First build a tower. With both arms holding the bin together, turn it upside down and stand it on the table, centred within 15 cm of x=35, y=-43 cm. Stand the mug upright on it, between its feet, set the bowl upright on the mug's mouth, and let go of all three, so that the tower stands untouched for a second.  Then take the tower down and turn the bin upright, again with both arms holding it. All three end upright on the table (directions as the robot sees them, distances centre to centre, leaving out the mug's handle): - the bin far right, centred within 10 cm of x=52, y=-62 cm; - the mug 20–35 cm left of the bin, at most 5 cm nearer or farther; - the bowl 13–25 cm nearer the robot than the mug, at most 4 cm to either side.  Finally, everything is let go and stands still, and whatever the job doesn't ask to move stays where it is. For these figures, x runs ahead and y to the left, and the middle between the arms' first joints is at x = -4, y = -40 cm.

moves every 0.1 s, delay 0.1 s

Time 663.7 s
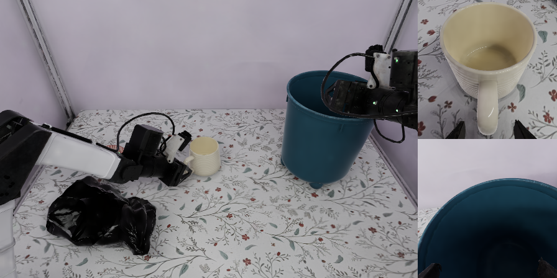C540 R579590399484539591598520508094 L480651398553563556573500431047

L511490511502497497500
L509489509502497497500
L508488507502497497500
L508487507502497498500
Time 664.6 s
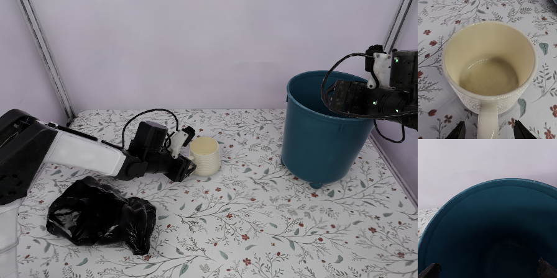C540 R579590399484539591598520508094 L483649402553561559574500433047

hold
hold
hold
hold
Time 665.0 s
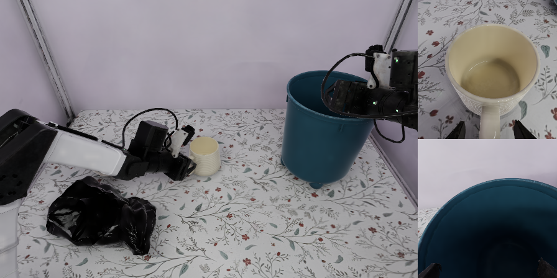C540 R579590399484539591598520508094 L483649402553561559575500434047

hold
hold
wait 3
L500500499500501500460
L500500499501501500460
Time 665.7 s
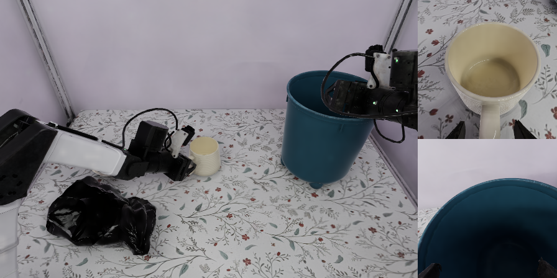C540 R579590399484539591598520508094 L483649402552561559575500434038

L501500499501501500470
L500500499500501500485
L500500499500501500485
L500500499500501500485
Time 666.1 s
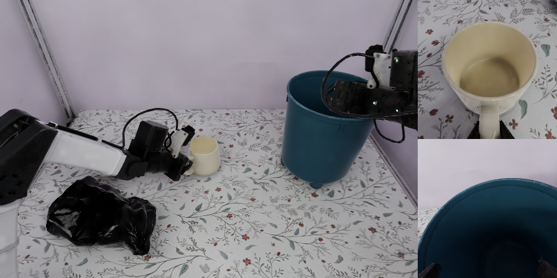C540 R579590399484539591598520508094 L483649402552561559575500434016

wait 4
L503483503503500497490
L507467507507500495490
L510444511510501492490
L513423514514501489490
L512424514514501489490
L512426514515500488490
L512430515516500488490
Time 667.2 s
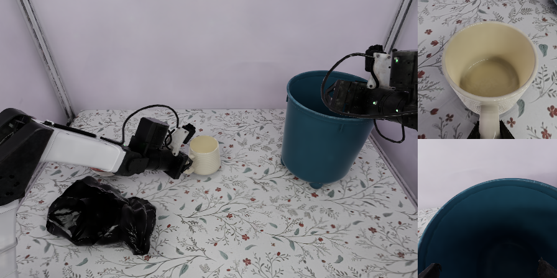C540 R579590399484539591598520508094 L483647402552563558574499433016

L499427519515495489490
L498430519514495489490
L500430519515495489490
L491424523515491489490
